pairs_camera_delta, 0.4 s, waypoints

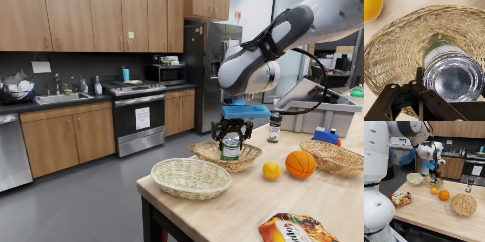R 170 97 768, -1 95 31, -99 2 -10, 68. Camera 398, 1 -95 -31

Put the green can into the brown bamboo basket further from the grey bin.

position x=+4 y=+15 z=+4 rotation rx=-0.1 ry=+0.4 rz=-0.1 grip=-41
